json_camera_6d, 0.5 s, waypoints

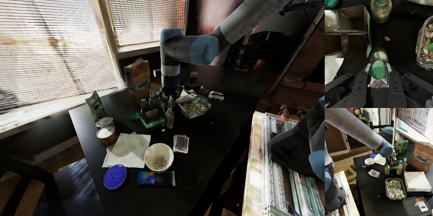R 39 -21 534, 3 80 60, 90 -29 34, 25. Camera 463, -4 -80 -59
{"arm": {"position": [0.039, -0.021, 0.534], "rotation": [-0.441, -0.524, 0.729, 0.897, -0.288, 0.336], "gripper": 0.025}}

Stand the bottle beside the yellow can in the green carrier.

{"arm": {"position": [0.037, -0.070, 0.496], "rotation": [-0.441, -0.523, 0.730, 0.897, -0.288, 0.335], "gripper": 0.000}}
